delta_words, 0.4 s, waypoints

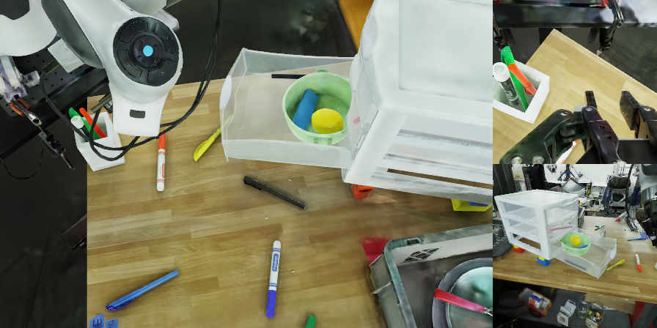R -197 606 481, -29 80 52, 74 -15 65, 26. Camera 777, 1 88 47, 100 -1 0

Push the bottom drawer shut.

R right 36 down 32 away 34 tipnear 2 cw 26 tipright 16 close 1
